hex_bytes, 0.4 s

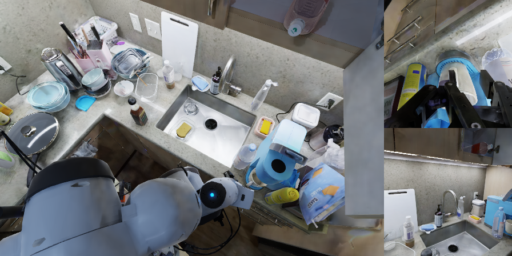R 210 818 128, 44 87 20, -40 -1 92, 37. Camera 971, 1 89 45, 100 -1 0

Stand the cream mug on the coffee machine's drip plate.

done
